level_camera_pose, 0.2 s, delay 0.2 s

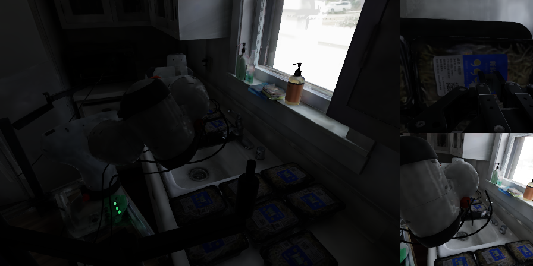R -97 539 913, 0 100 0, -91 0 -42, 16. Camera 673, 0 53 85, 100 0 0
R476635478500600500409500458016

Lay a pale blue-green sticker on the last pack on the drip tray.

R476638479499600500408499460000
